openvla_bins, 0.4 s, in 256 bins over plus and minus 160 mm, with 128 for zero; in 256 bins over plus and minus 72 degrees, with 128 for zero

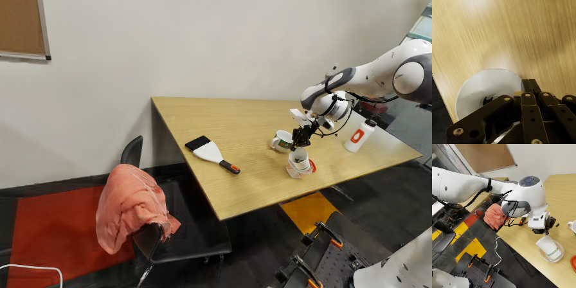R 383 22 1108, -38 78 50, -18 -59 79, 3. Camera 671, 28 -77 -57

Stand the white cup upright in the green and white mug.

137 107 113 128 130 127 0
